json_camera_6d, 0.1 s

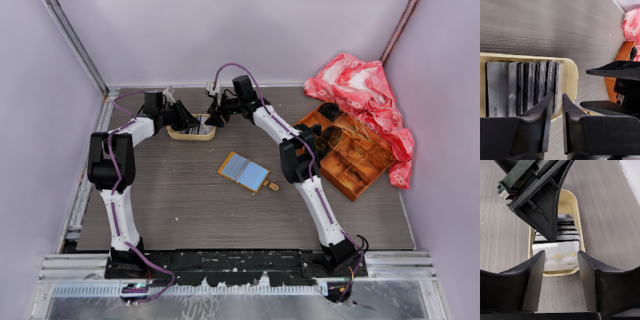R -120 -163 1099, -93 8 36, 11 -88 47, 49. L -172 -144 1120, 59 -23 77, 69 -36 -63, 14. Camera 966, -2 -49 -87
{"right": {"position": [-0.120, -0.163, 1.099], "rotation": [-0.354, -0.472, -0.807, 0.110, -0.878, 0.465], "gripper": 0.049}, "left": {"position": [-0.172, -0.144, 1.120], "rotation": [-0.424, -0.904, 0.056, 0.686, -0.361, -0.632], "gripper": 0.014}}

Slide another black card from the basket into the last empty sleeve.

{"right": {"position": [-0.126, -0.148, 1.116], "rotation": [-0.386, -0.517, -0.764, 0.111, -0.848, 0.518], "gripper": 0.050}, "left": {"position": [-0.180, -0.157, 1.120], "rotation": [-0.453, -0.890, 0.047, 0.633, -0.359, -0.686], "gripper": 0.014}}
